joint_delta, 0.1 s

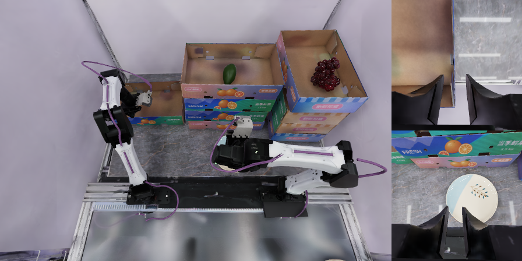R joints 80 77 72 -68 57 77, 164 -69 240, 85 2 -53, -3 -99 -10, 24. L joints 15 124 117 -87 14 106, 401 400 133, -1 -26 -97, -100 1 1, 36. Camera -180 47 955, 49 3 -87, -1 -100 -5

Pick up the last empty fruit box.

R526538493422538577499 L500500500500500500499
